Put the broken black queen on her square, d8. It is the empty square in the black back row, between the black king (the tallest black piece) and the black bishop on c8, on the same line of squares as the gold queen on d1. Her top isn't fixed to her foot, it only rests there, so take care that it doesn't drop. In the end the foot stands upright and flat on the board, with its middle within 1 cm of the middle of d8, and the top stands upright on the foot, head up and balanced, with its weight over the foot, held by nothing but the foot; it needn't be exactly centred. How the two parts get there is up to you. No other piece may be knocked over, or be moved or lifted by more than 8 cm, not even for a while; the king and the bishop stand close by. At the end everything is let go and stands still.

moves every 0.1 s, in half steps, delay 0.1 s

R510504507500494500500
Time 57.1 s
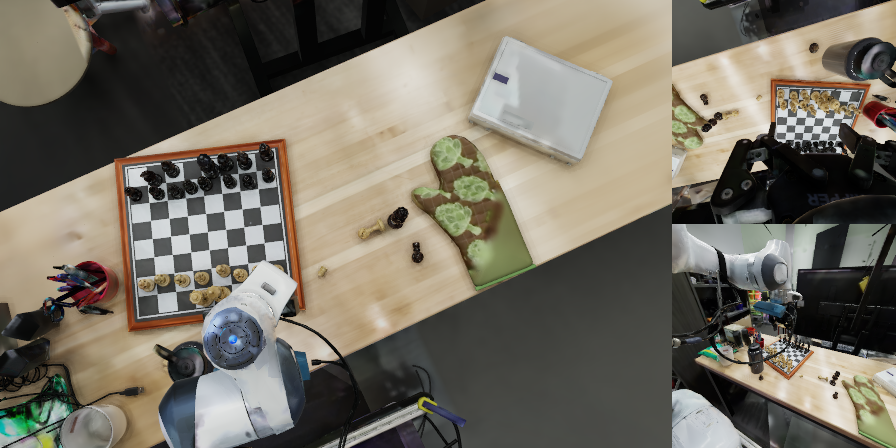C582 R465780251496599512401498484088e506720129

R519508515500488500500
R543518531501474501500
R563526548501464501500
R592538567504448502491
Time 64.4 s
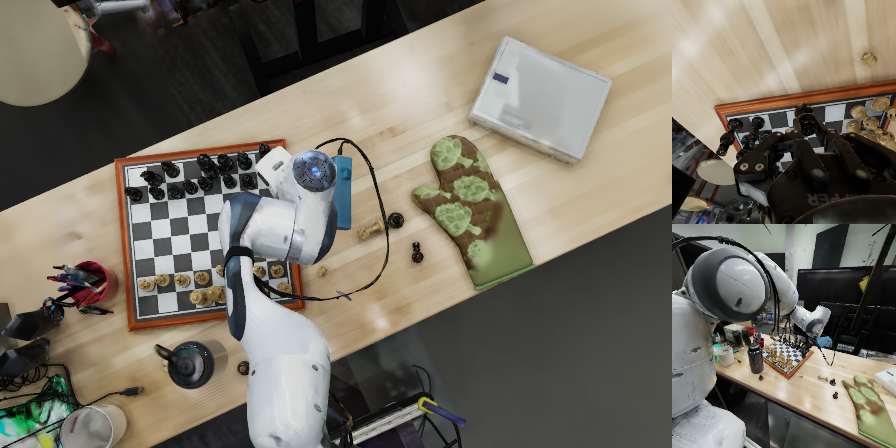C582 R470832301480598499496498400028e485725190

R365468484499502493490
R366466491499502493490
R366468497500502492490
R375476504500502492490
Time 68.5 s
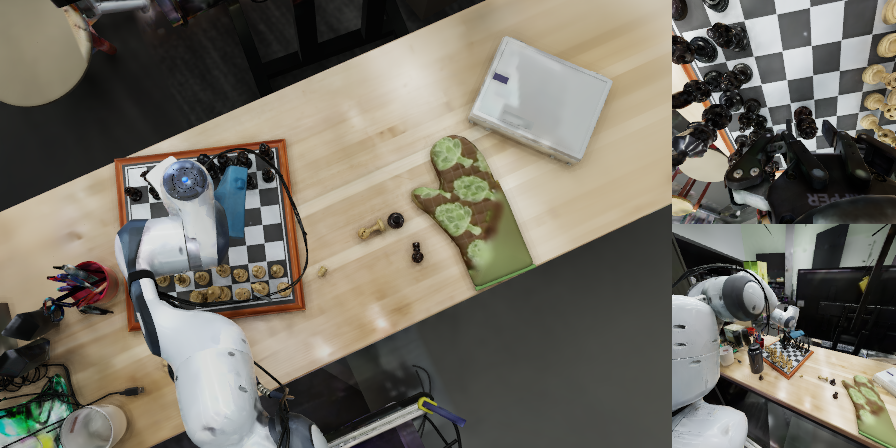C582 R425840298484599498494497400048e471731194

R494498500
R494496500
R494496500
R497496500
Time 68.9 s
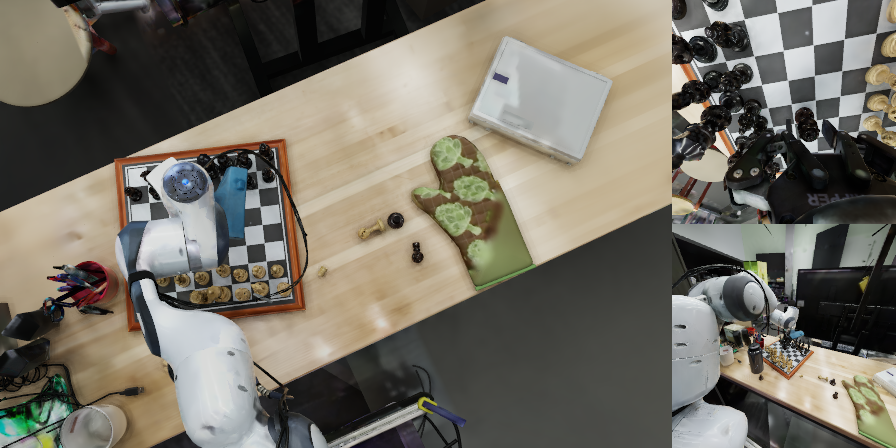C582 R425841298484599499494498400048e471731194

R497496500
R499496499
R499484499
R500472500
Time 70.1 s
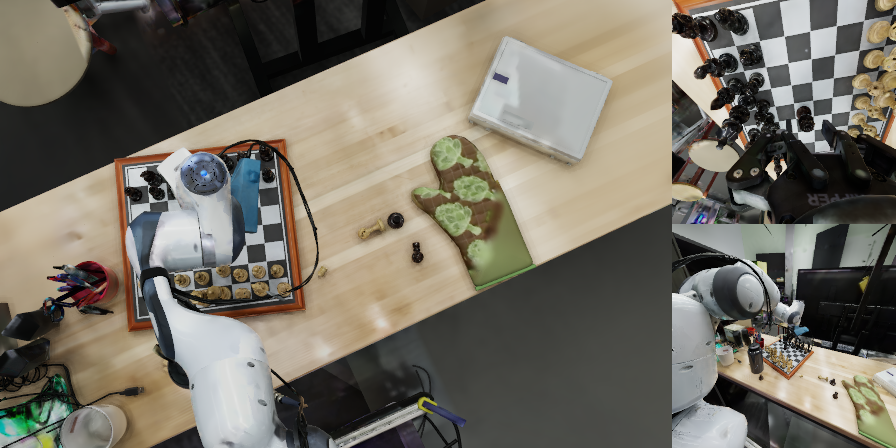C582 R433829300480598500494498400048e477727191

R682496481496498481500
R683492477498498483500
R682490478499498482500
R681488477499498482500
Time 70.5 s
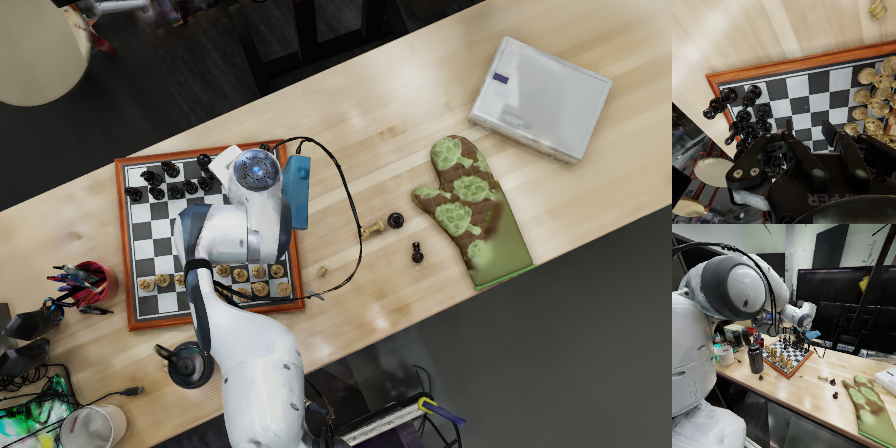C582 R459830301486599500494499400048e483725190

R678488479499498482494
R676490481499498482494
R678490482498498480492
R678490482498498480500
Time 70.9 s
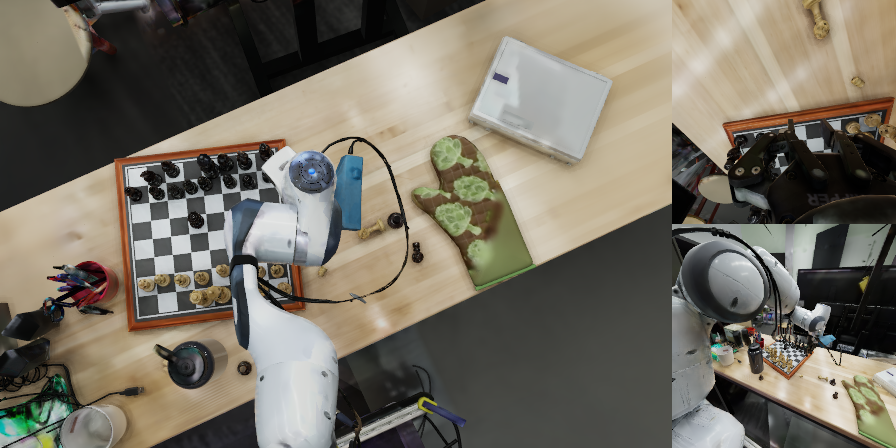C582 R485830301492600500494500400042e489724188

R676490484498498480495
R676490484499498482500
R665494486498498483500
R655498490498498483500
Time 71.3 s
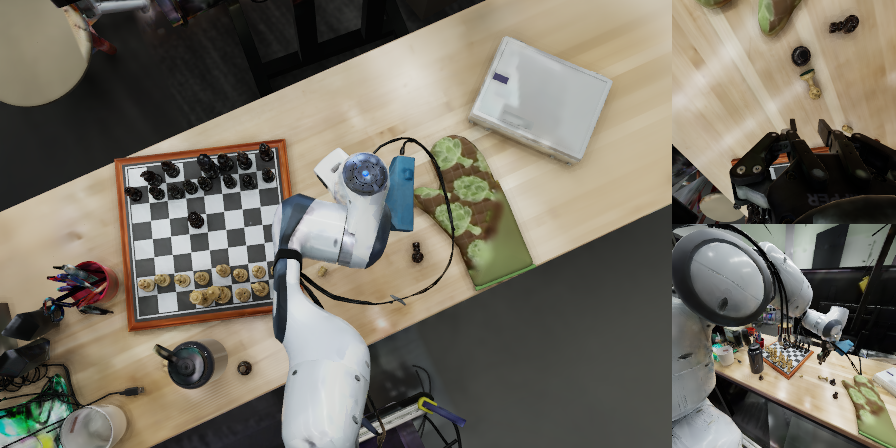C582 R514829300499600501494501400037e493724189

R626518495498498486500
R602540501498498486500
R569554504496498487500
R544562506496498490500
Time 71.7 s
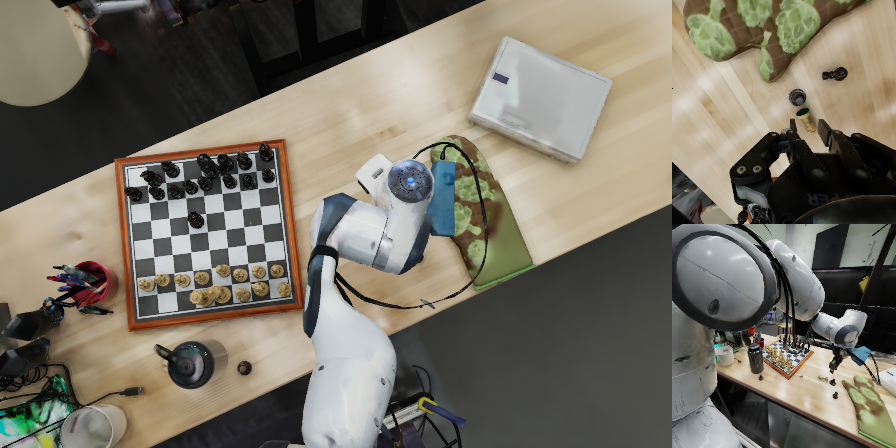C582 R528831298501600501494501400037e496724190

R522546506497498491500
R512526508497498494500
R508510506
R507500504
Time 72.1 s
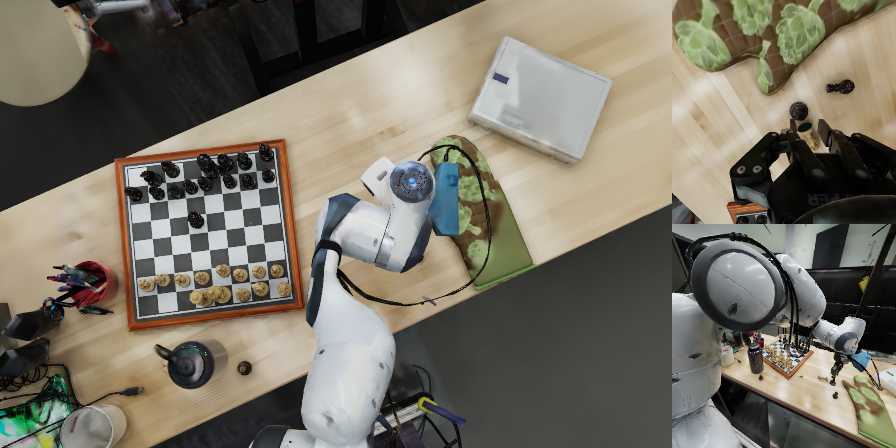C582 R532838299504600500495500400037e495726194

R507496504
R507496504
R507496504
R507496504
R507498504
R507498504
R506500503
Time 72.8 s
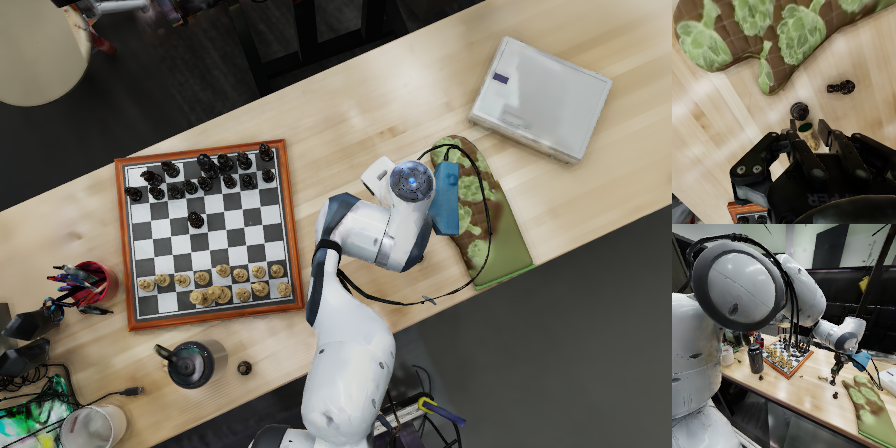C582 R532838299504600500495500400037e495726194

R504502502
R503502500
R503504500
hold
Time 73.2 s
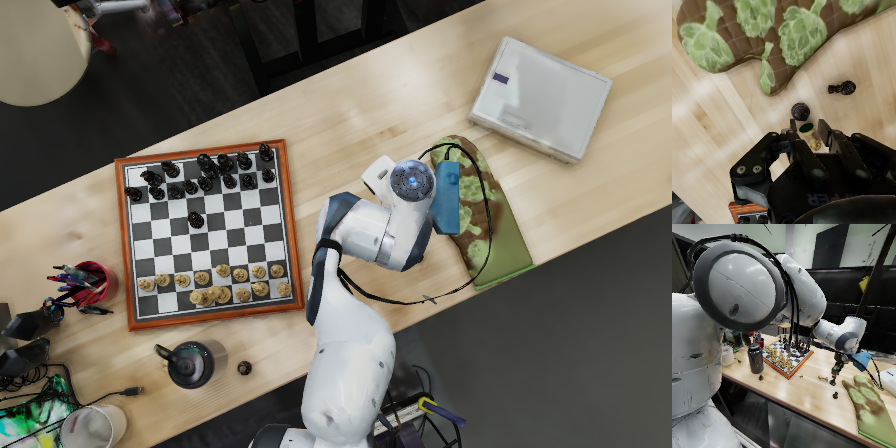C582 R532838299504600500495501400037e495726194

hold
hold
R502498496
R502496496
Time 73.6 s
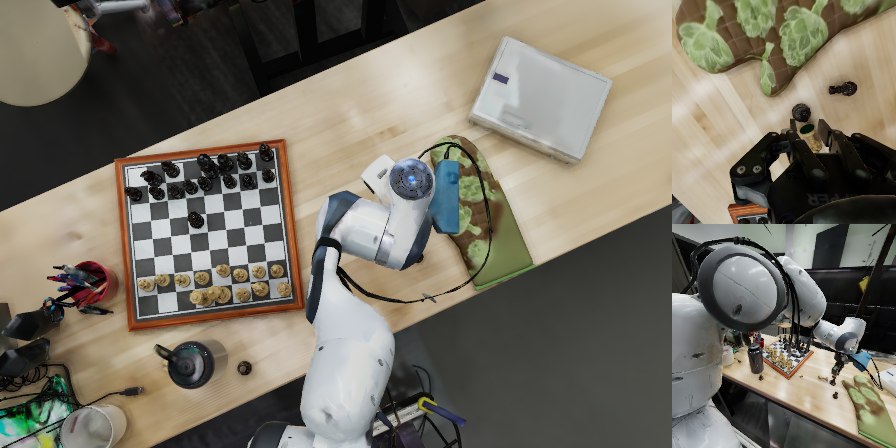C582 R532838300505600500495500400037e495727195

R502496496
R502506496
R501516499
R501536499
R501554499
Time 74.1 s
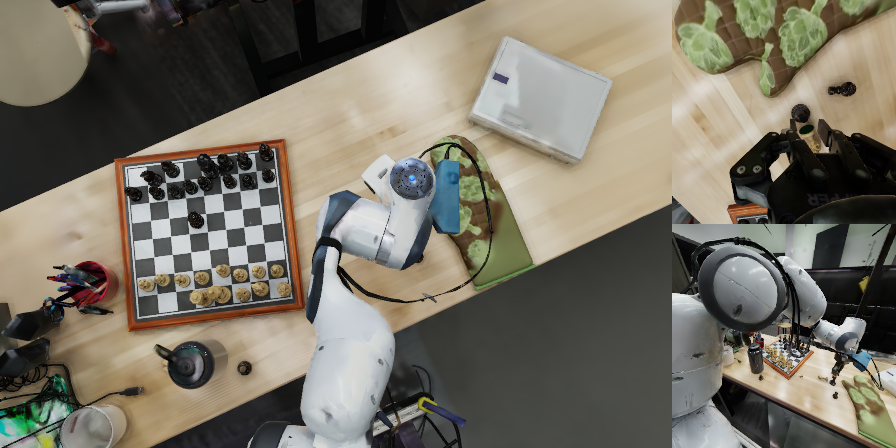C582 R533839299505600499495499400037e495727196

R500560500501500499495
R496558501503502500495
R491542503504502502495
R487526501506502503500
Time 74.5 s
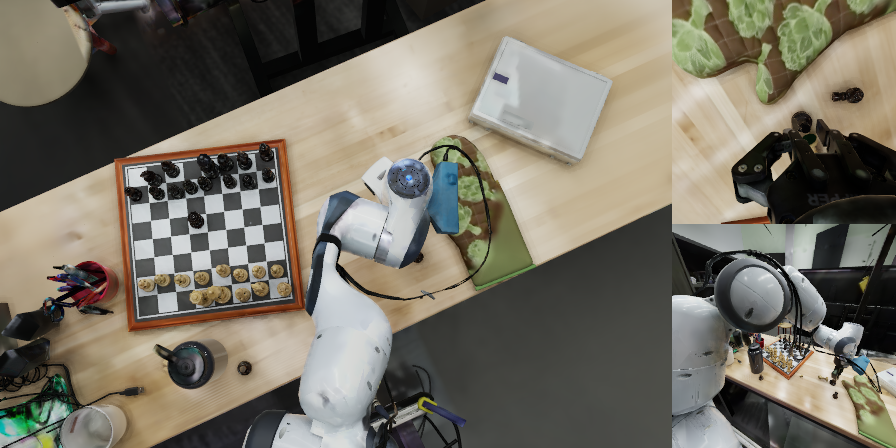C582 R534845299507600497496497400032e494729199

R487512501505502506500
R486506499507502507500
R486504499507502507500
R486504499507502507500
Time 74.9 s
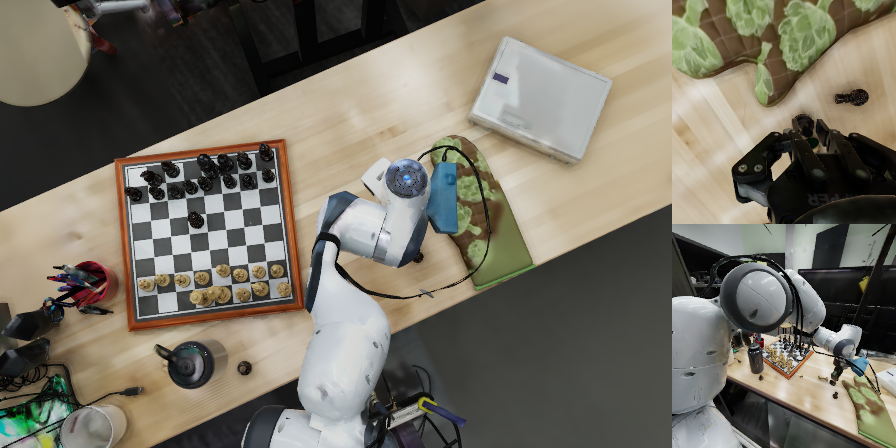C582 R535847299508600497496497400032e494730200

R485504498505502506500
R487502495504502504500
R490498493
R492496494
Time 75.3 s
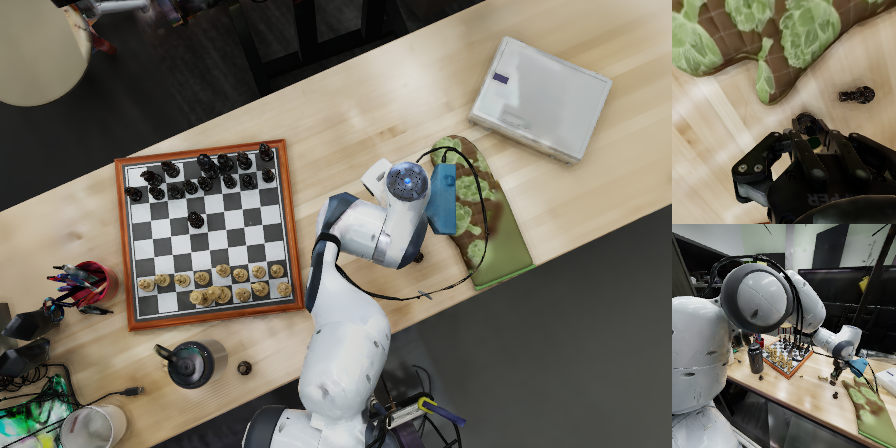C582 R534849300506600499495499400032e494730200

R495492494
R496492496
R497494497
hold
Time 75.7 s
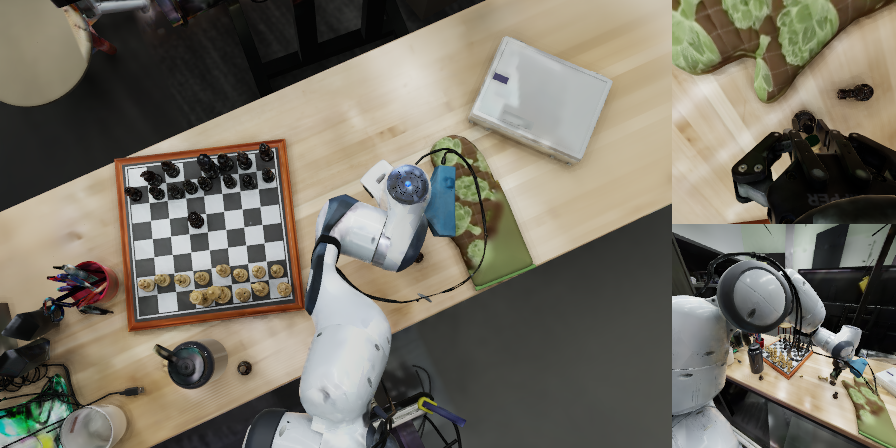C582 R533848299505600500495500400032e494729199

hold
hold
hold
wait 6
R503502503500500500468
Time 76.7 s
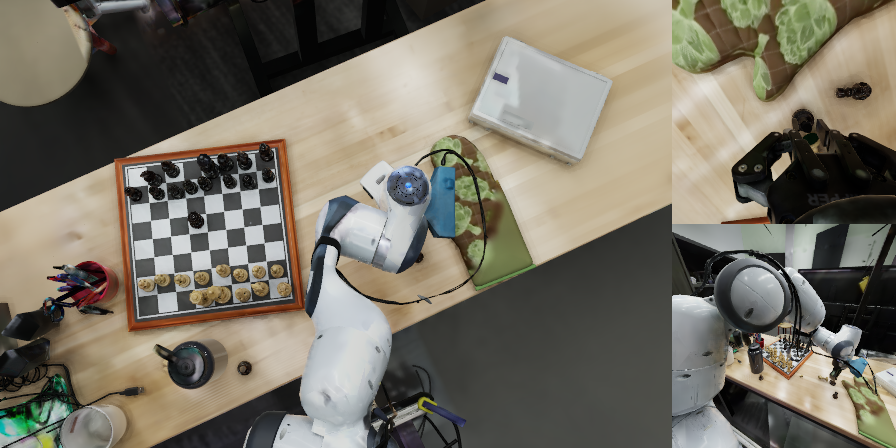C582 R533848299505600500495500400032e495729198

R503502503500500500468
R503502503500500500468
R503502503500500500481
R503502503500500500481
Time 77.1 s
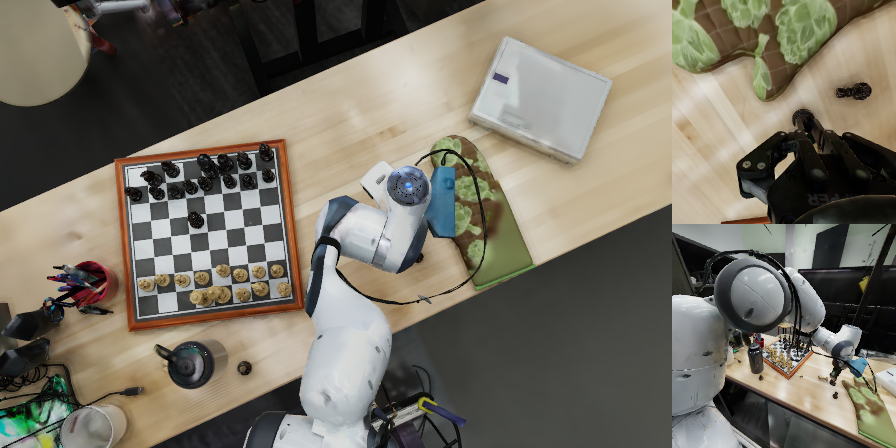C582 R533847299505600500495500400020e495729198

R503502503500500500481
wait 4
R503490503
R503478503
R503448503
R501420501
R497382497
R493354490
R476352486
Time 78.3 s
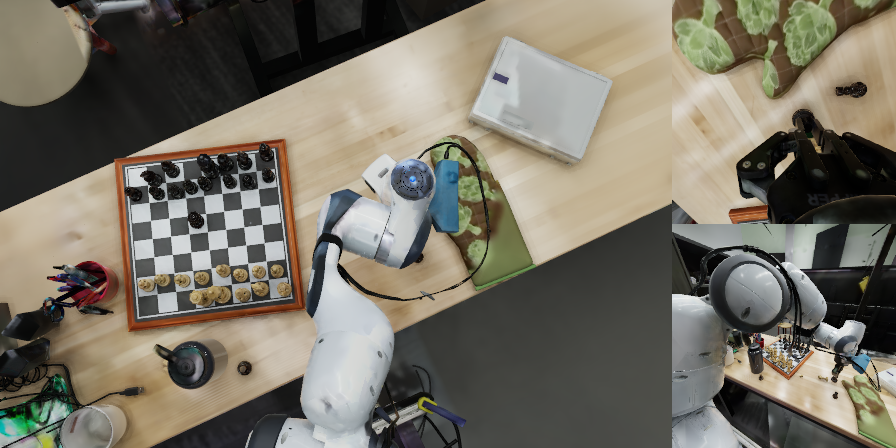C582 R533840301504600501495501400020e495728196

R460364483
R424400483496502493490
R396432485496504493490
R370462487495504491490
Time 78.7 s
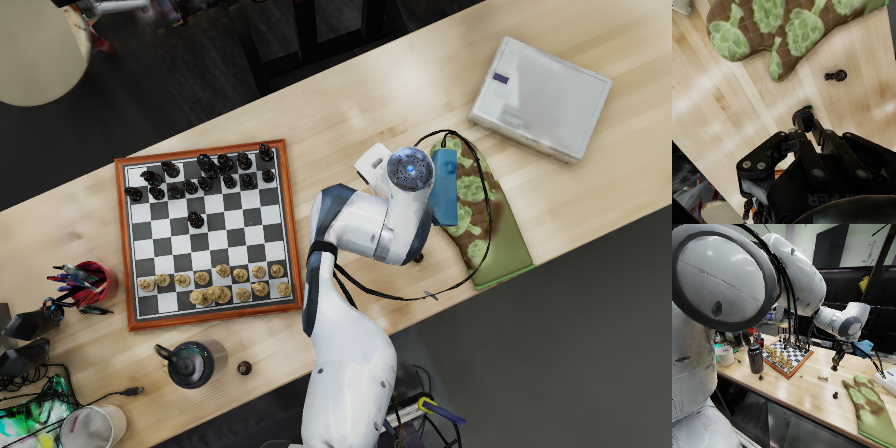C582 R525822302501600502496502400020e496724189

R359478489495504491490
R356486489496504490490
R358486488497504491490
R362484487497504491490
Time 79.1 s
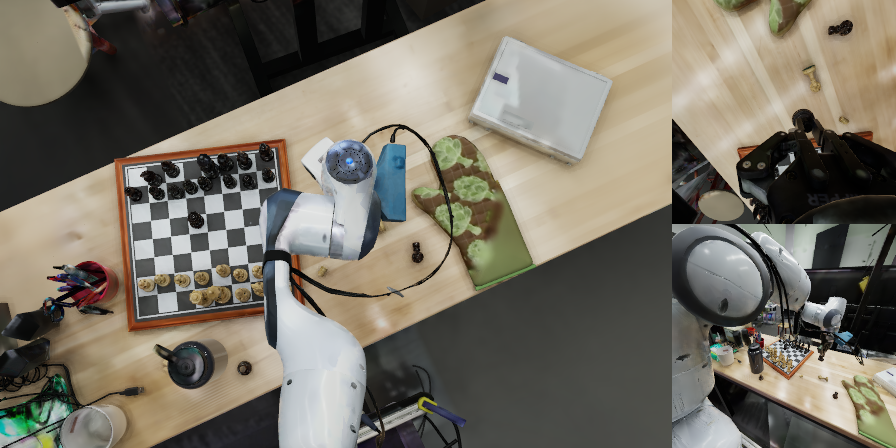C582 R502820303501600500496500400020e492723187

R365482487499504490490
R367480490499504490490
R366478494499504490490
R367480498499504490490
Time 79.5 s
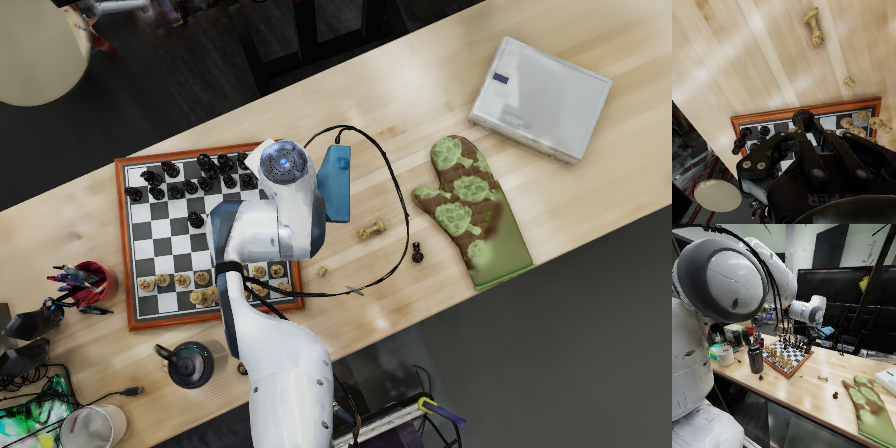C582 R477820302500600500496500400020e488723187

R367484504500504489490
R367490509499504487490
R365496514499504487490
R364496518499504487490
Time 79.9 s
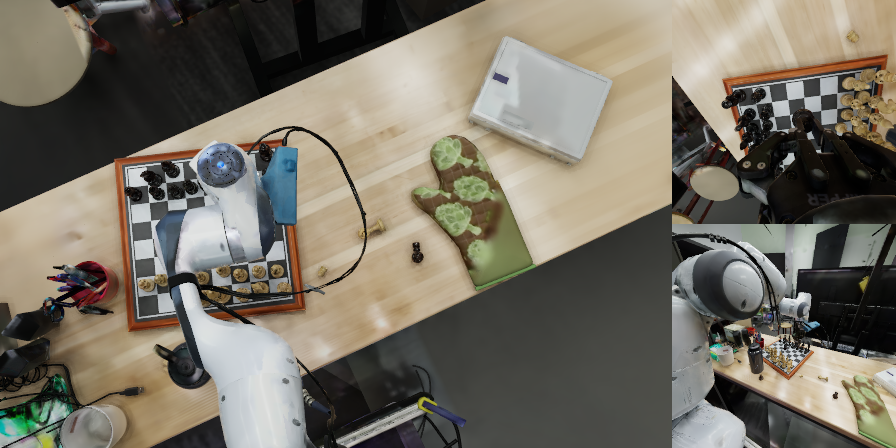C582 R451819301500600500497500400020e481725188

R362496519500506489490
R372496527500506489490
R381494534500506489490
R412494558499506490490
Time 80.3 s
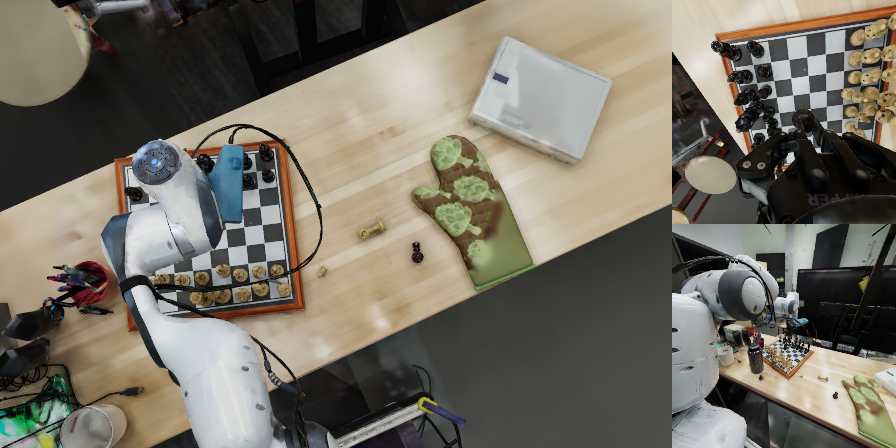C582 R432819302501600500497500400020e475729193

R435494580500506492490
R466496592500506492490
R484498594500508494490
R494498590499508496490
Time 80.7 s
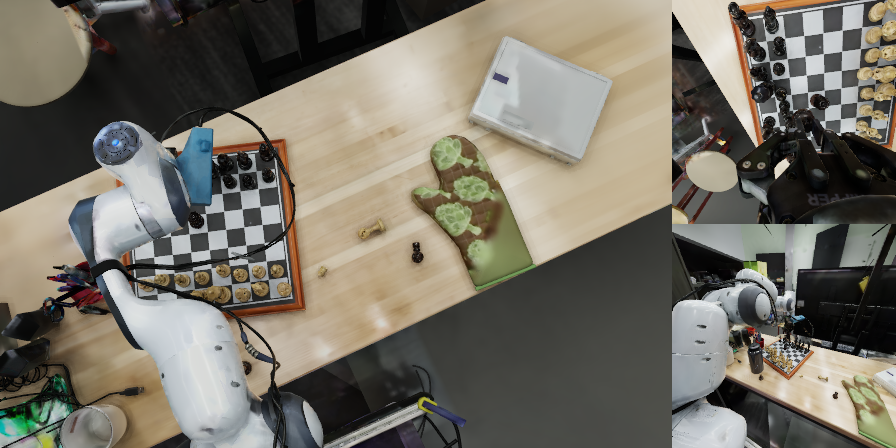C582 R422819311504600500498500400020e468738201

R497496588499506499490
R494492576
R495492568
R494492546
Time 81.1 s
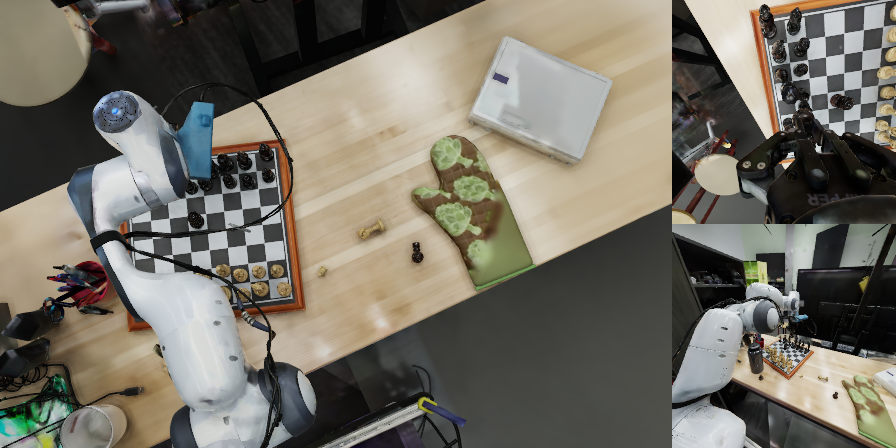C582 R422819322505600500496500400020e465749211

R493494528
R494494514
R494490505
R497488500
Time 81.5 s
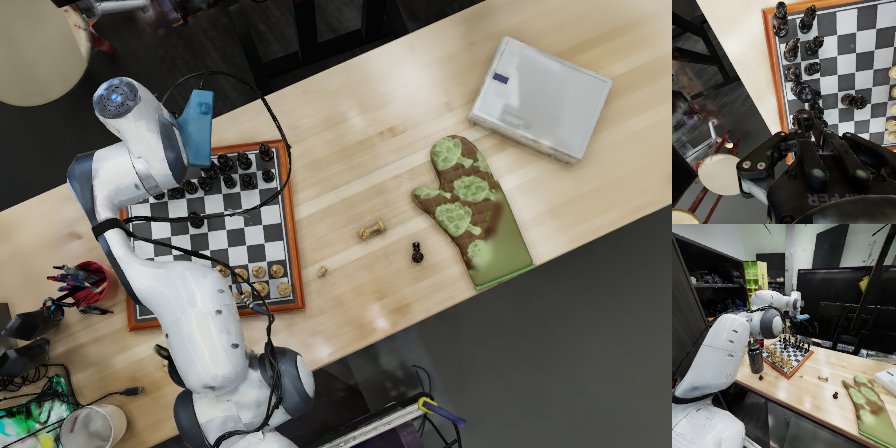C582 R422820327505600500496500400020e465756216

R499488499
R500492500
hold
hold
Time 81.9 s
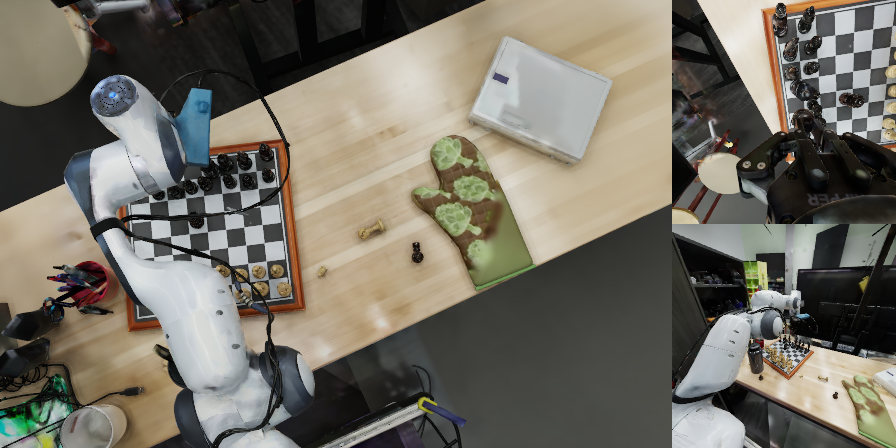C582 R422818327505600500496500400020e465757217

R499504501
hold
hold
hold
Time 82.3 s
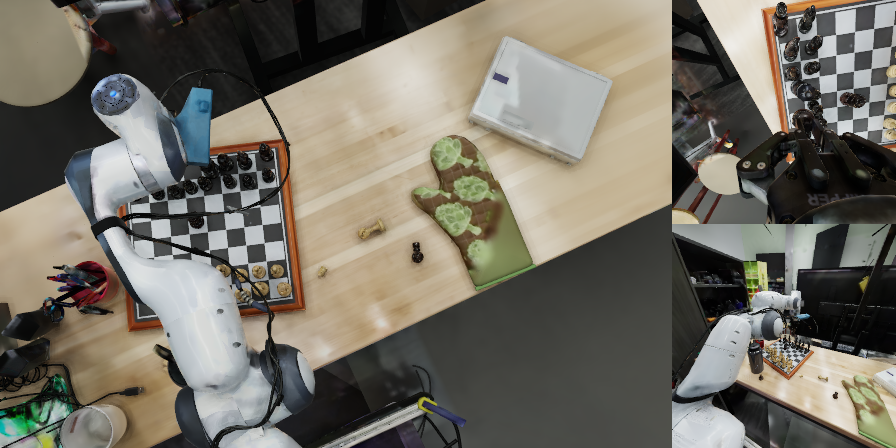C582 R422819327505600499496499400020e465757217

hold
hold
hold
hold
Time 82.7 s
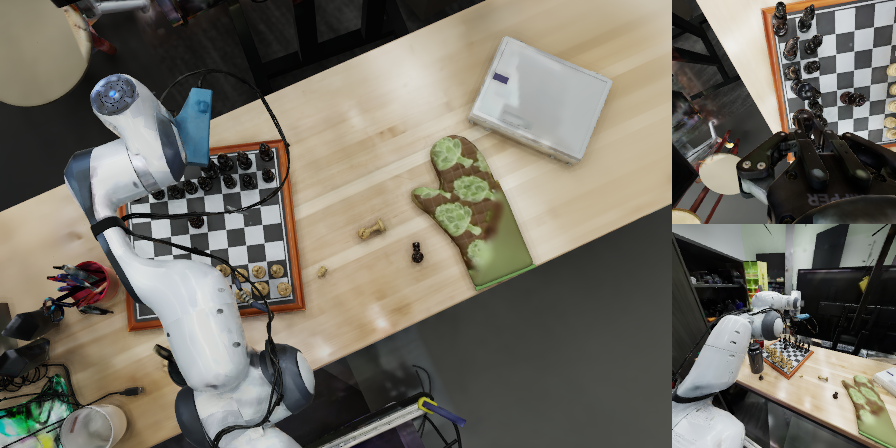C582 R421819327505600499495500400020e465758217

R501508499
R501516499
R501534499
R499550499
R500568500
R501578499
R502582496
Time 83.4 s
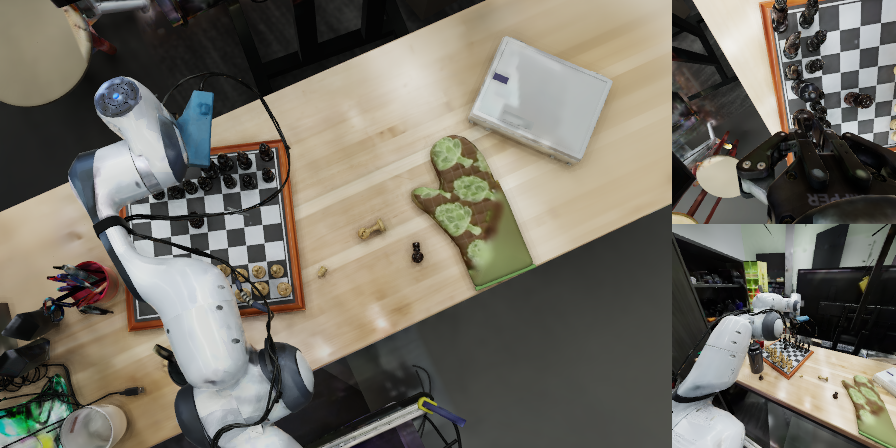C582 R421825327505600499495499400020e464758218

R503580494
R502568493
R502558493
R502544493
